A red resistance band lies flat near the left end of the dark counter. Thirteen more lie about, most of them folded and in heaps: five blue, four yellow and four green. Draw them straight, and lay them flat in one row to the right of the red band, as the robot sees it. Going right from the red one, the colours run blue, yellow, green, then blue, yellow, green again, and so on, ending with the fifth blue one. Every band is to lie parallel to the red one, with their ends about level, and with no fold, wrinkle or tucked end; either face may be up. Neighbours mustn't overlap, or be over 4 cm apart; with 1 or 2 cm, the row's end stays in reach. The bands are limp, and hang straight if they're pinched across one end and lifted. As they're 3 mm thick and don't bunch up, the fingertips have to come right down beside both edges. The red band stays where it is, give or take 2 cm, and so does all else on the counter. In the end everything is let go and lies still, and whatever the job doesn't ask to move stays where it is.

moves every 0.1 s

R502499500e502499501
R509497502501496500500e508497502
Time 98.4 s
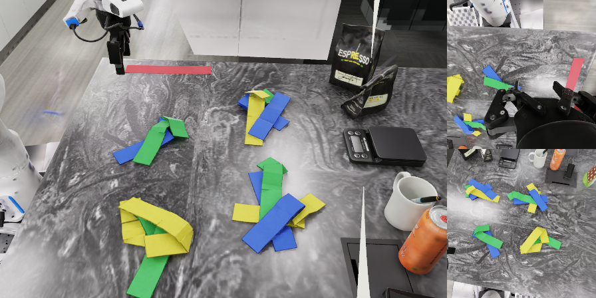C544 R430643474498600502500498600089e324560421

R519494504501492500500e518494504
R533490505502487500500e531490507
R549487506503483500500e545486511
R564487504504479500500e559484514
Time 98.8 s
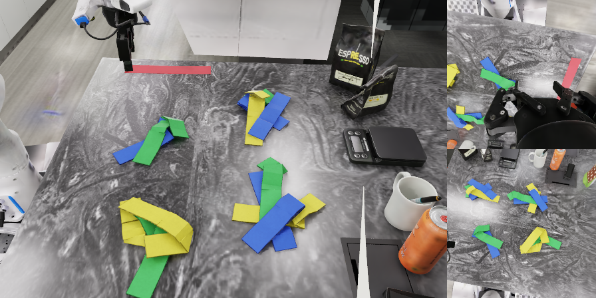C544 R437640475499600504488496599089e330558422

R577489502503476500500e571485516
R589493498503473500500e581487518
R597498494502472500500e589492518
R604505489502471499500e595498517
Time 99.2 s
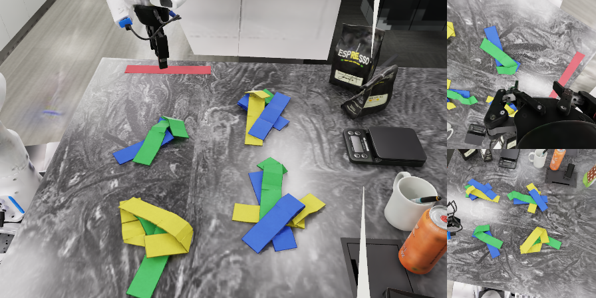C544 R455638473499600507466493594089e345555425

R608511483501470498500e597505515
R609517476500470498500e597512514
R608523471499470498500e595519512
R604528467498470497500e591525511
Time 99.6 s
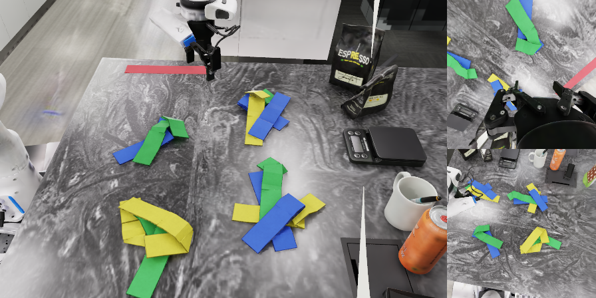C544 R487643464498600508438493578089e373557428

R598531465497471497500e585530508
R590533462496473497500e578534505
R581532461496476497500e569535503
R571530464496478497500e559534502
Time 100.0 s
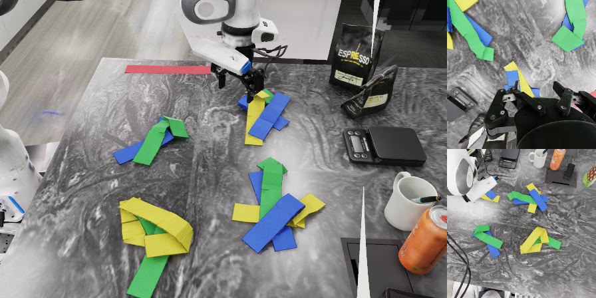C544 R507653453498600504422496562089e392564429

R560526468496481497500e549532501
R548519474496485497500e538527501
R536511482497489497500e527520501
R524503490498493498500e517513501
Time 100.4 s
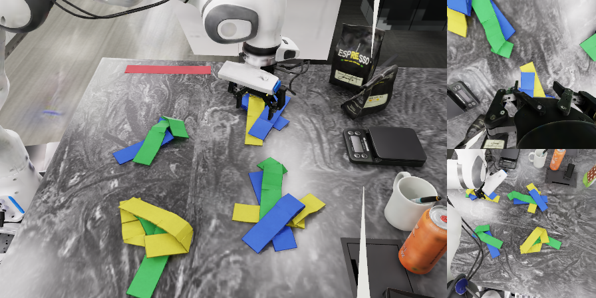C544 R520661444498600501413498550089e403572429

R517498495499495498500
R511496497499497498500
R508495497499497498500
R507496497
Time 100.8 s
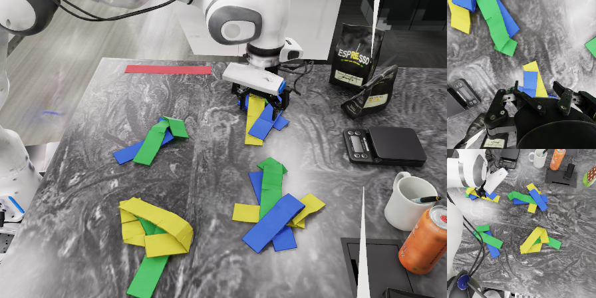C544 R522661444499600501412499548089e405573429

R506496497
R506497497
R504499498
R503501498
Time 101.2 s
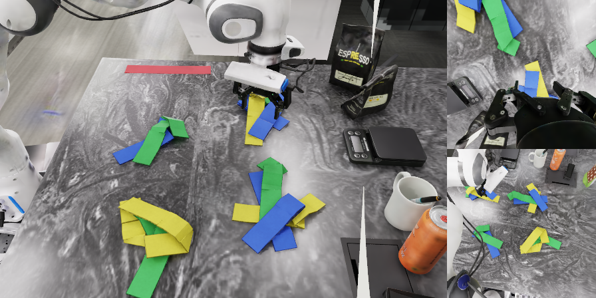C544 R523660443500600500411500546089e405573429

R501501499
hold
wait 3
R504499506e503503502
R515498520502501498500e511510506
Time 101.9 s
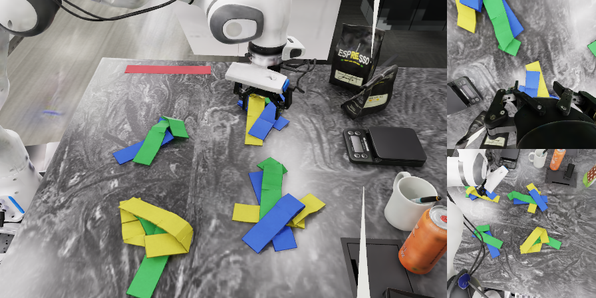C544 R524660443500600500411500546089e406574430

R529498541504502497500e521521512
R541498565506502495500e531533520
R548500585509503495500e538544526
R548502595511504495500e540552530
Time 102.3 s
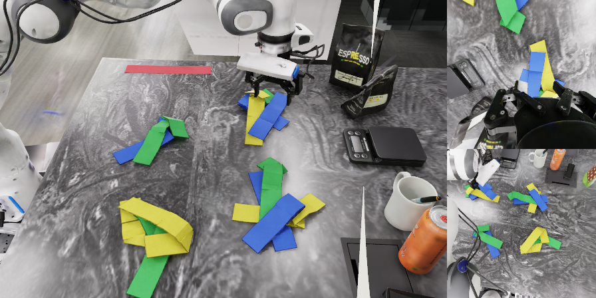C544 R535659459507600505411504546089e412580434

R542504593511504496500e538555530
R533504581510503497500e532552527
R522503558507503499500e524542520
R513500534505503500500e516529511
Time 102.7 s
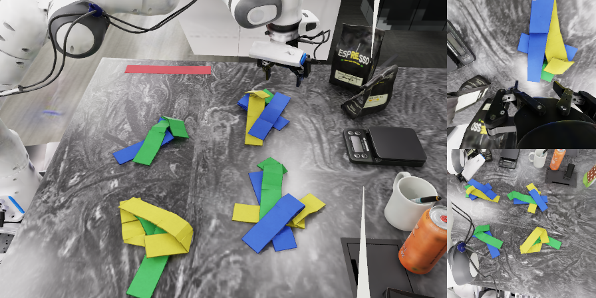C544 R545661481512599512411505546089e420592441

R506498517504503501500
R502496508503503502500
R498496506503503503500
R496497506503503503500
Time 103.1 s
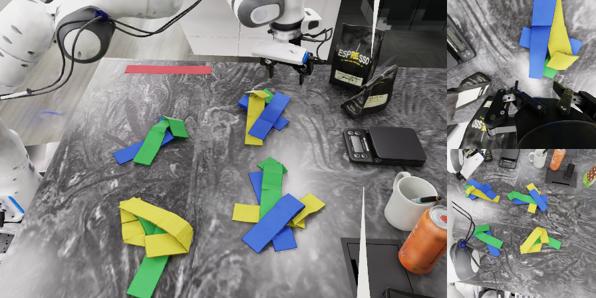C544 R547660483513598512412505547089e422595442

R496498506503503503500
R496499505502502502500
R497500504
R498500503
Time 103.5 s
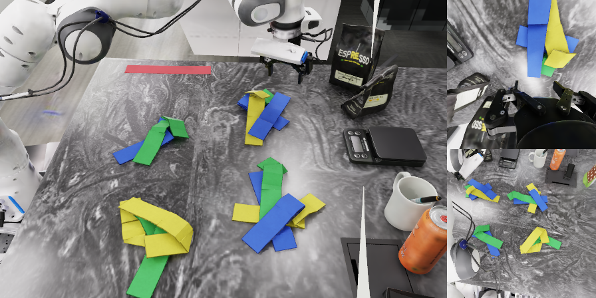C544 R546660484511598514413503549089e422596442

hold
hold
hold
hold
R500515501503499503478
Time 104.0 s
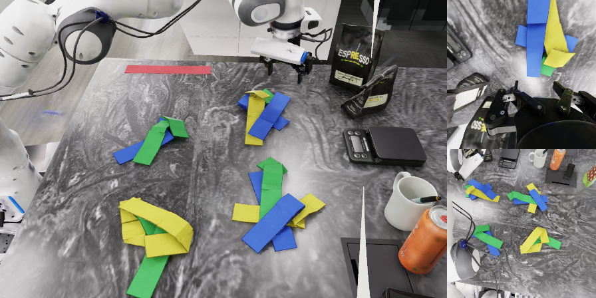C544 R546660484511598514413503549089e422596442

R501527503506498505478
R502532503506497505480
R504533502507496505491
R504528503507496505500
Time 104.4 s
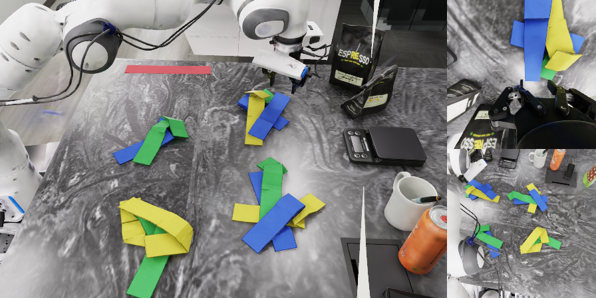C544 R545669485505598521413494549066e425601441

R504521504507495505500
R504515504505496503500
R504512505503496501500
R503510506502497500500
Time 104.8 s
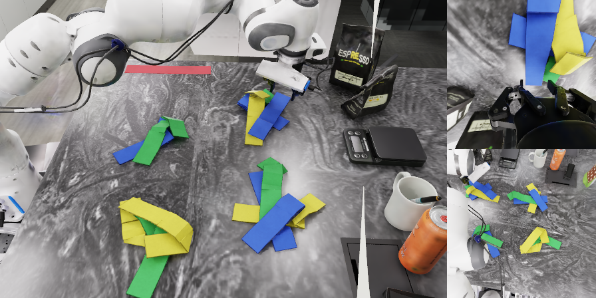C544 R546674486500597526413487547066e428607440

R502509506501497499500
R501507505500497499500
R501506504500497499500
R502505504500497498500
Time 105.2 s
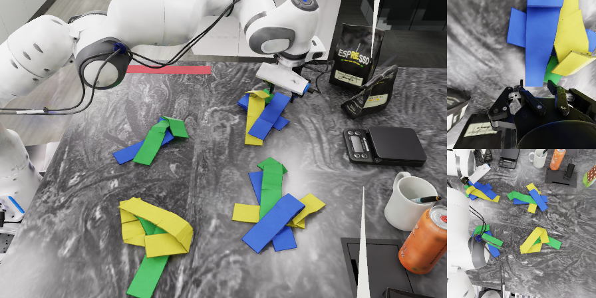C544 R545676486499596527413486547066e429609440

R502505503500497498500
R502504503500497498500
R502504503500497498500
R503503503500497498500
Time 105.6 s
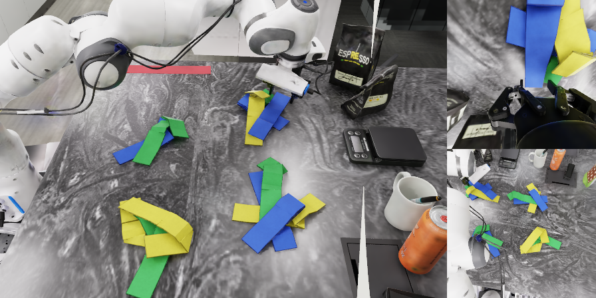C544 R545677487499596527413486547066e429609440

R503503503500497498500
R503502503500497498500
R503502503500497498500
R502502503
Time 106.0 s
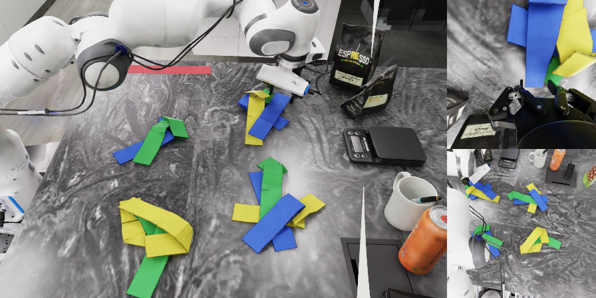C544 R545678487499596527412486545066e429610440

R502501502
R502501502
R502501501499500499460
R501500500499501499460
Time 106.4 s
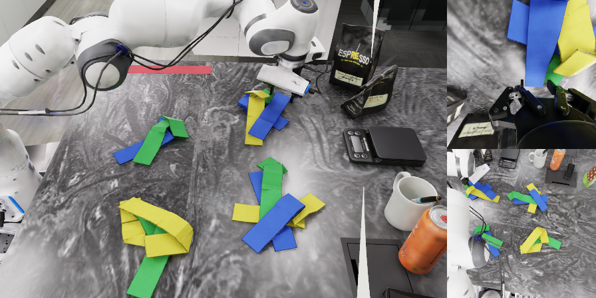C544 R546678488500596527411487544059e429610440

R501500498499501499460
R500501497499501500460
R499501497499501500460
R499501497499501500460
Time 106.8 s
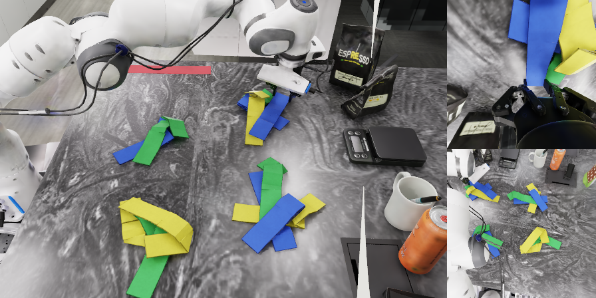C544 R546677488500596527411488544049e429610440

R499500497499501500460
R498500497
R498500497
R498500497
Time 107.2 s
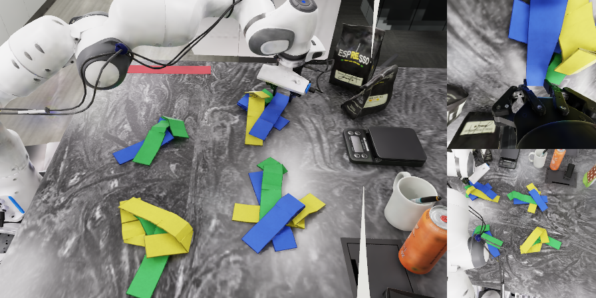C544 R546677488501596527411488544049e429610441

R498500498
R498500498
R498500498
R498500499
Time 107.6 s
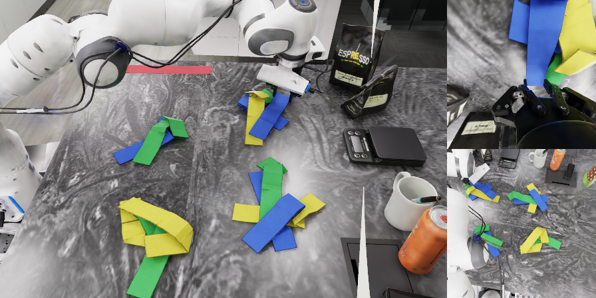C544 R546678488501596527411489545049e429609440

R498500499
R498500499
R498500499
R498500499
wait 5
R498496499
R498491497
R499481495
R500471493
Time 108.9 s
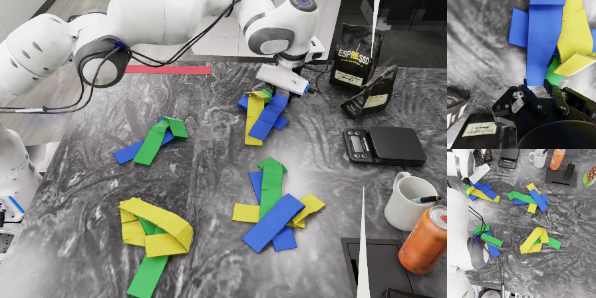C544 R546677486500597526412488545049e428608440

R497456487
R493445482
R488436476500505500490
R483433473498511502490
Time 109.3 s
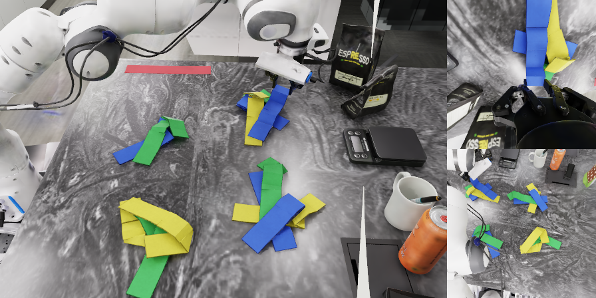C544 R543663479500597525413487548049e426601437

R478432471497516504490
R476432471496518504490
R476434472496519504490
R477435471495520503490
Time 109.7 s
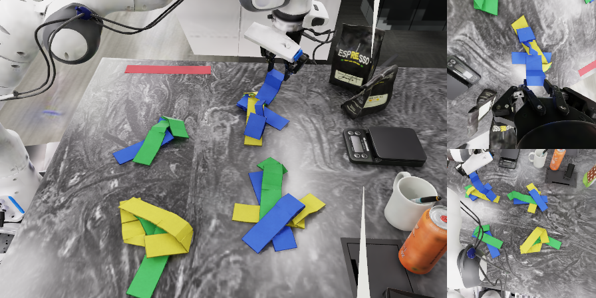C544 R536643469499598521425485564049e420590434

R478436471495520503490
R479436471495520502490
R478438476495520501490
R478440480495520501490
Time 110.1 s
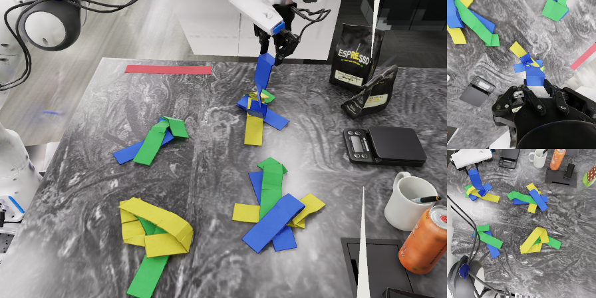C544 R528625459498599516441486580049e414582432

R474444490494520501490
R472447498494520500490
R469453509494519500490
R465457517494519499490
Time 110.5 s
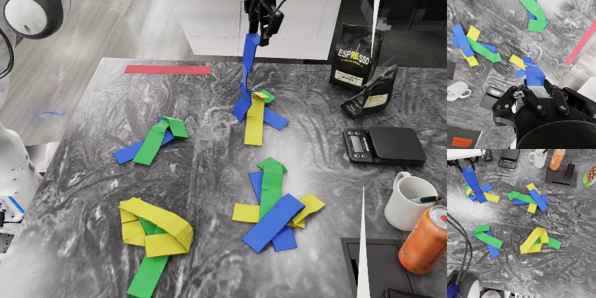C544 R520611456498599512458488590049e408576432

R465465519493520499490
R467471519493520500490
R474478515494520500490
R482483512494520499490
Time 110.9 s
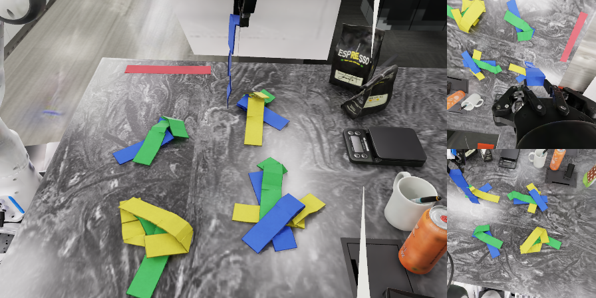C544 R509602461498600506479493597049e400570434

R492490508496514498490
R498494506497507498490
R502497505498502498490
R504497505
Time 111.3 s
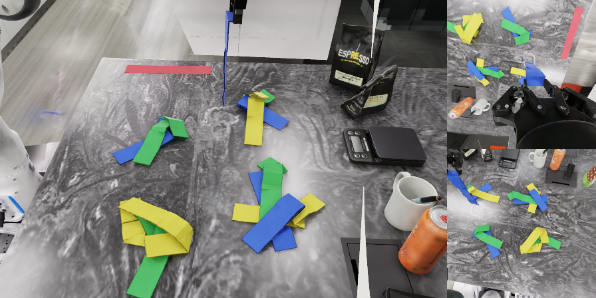C544 R506600461498600504491496600049e398569435

R504496506
R504495506
R504495506
R505495505
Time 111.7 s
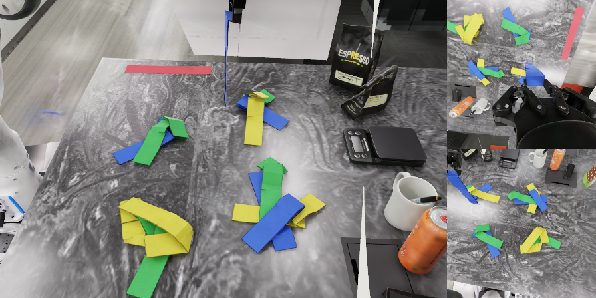C544 R505600462498600502490497599049e398569435

R506496503
R506498502
R505500501
R505501501
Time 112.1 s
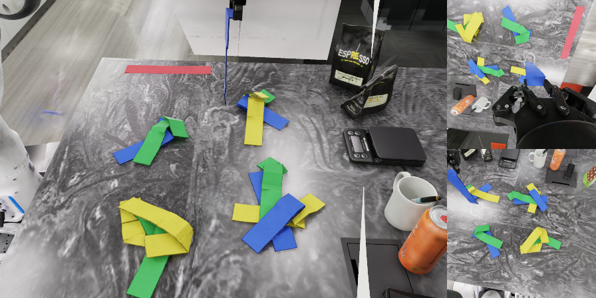C544 R506599463500600502490498599049e398569436

R504502500
R504502500
R503502500
R502501500
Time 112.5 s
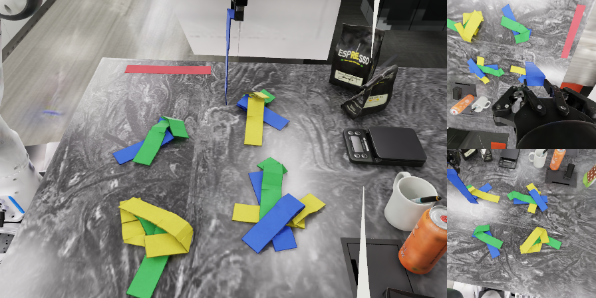C544 R506599463500600502490498599049e398569436

hold
hold
hold
hold
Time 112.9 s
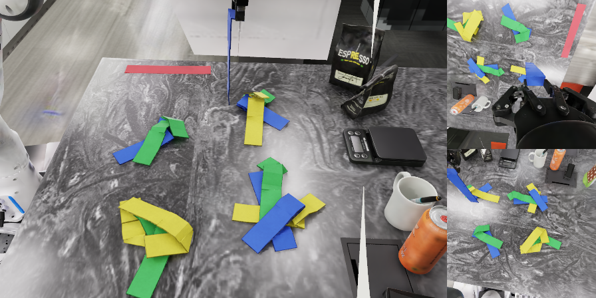C544 R507599463500600502490498599049e399569436

hold
hold
hold
hold
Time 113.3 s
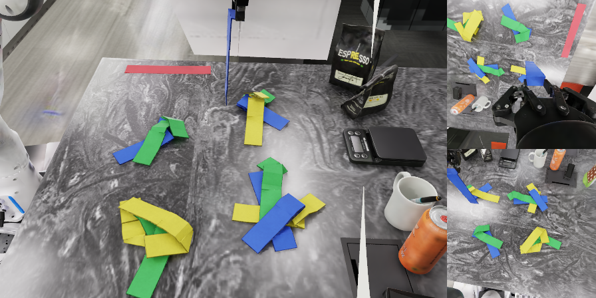C544 R507599463500600502490498599049e399569436

hold
hold
hold
hold
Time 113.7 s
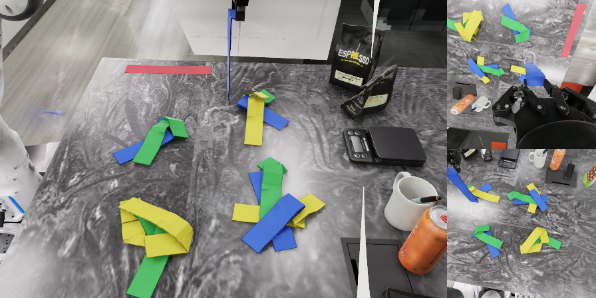C544 R507599463500600502490498599049e399569436

hold
hold
hold
hold
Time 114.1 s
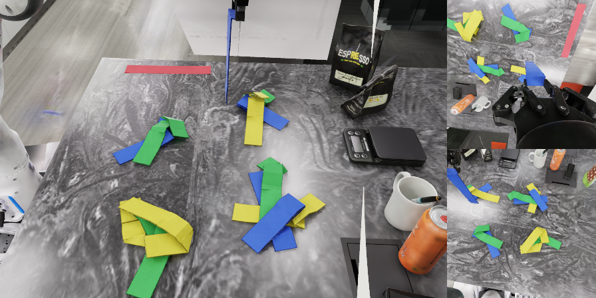C544 R507599463500600502490498599049e399569436

hold
hold
hold
hold
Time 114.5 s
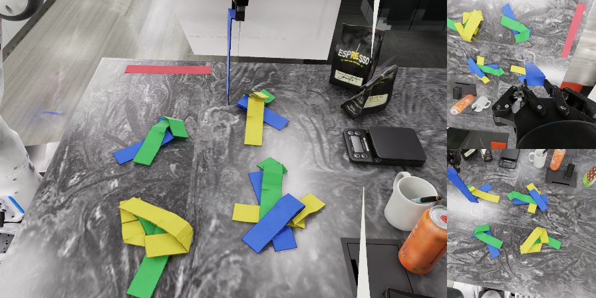C544 R507599463500600502490498599049e399569436

hold
hold
hold
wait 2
R495499505e496498500
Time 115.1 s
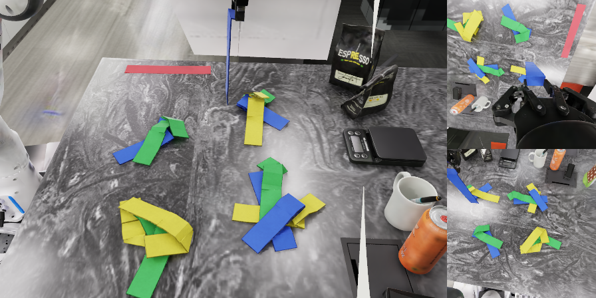C544 R507599463500600502490498599049e398569436

R485498519501501501490e489493502
R468495538501502502490e477487504
R445493559502503502490e461479505
R420492577502504503490e444472503
